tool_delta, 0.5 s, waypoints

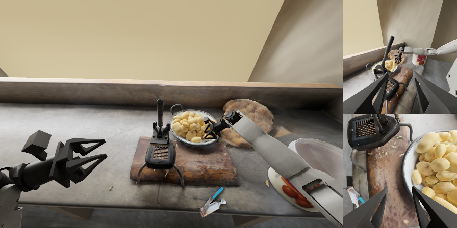R 239 576 504, -59 81 9, 25 7 97, 55. L -201 280 188, 87 0 50, 50 0 -87, 57. Base. Camera 810, 0 62 79, 100 -1 0

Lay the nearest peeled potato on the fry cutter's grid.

R500500500500500500501 L500500500500500500499 B523508500
